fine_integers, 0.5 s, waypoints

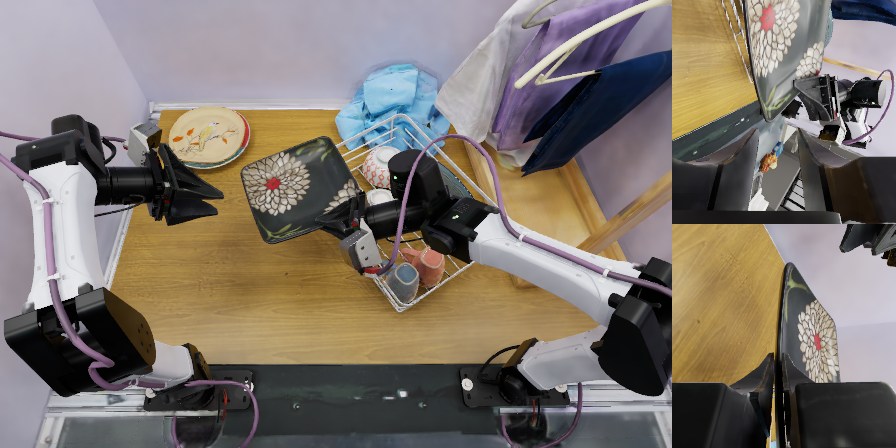R 240 62 236, -6 95 -32, 48 31 82, 7. L 257 243 291, 36 -80 -48, 21 -44 88, 36. Camera -111 42 853, 49 -1 -87, -1 -100 0
23987,6200,23592,-5198,-22534,-15881,670,25724,24345,29137,20364,4473,2561,3648

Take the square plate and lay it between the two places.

24355,6628,25143,-4656,-22443,-16727,0,25694,24333,29174,20367,4462,2580,3660
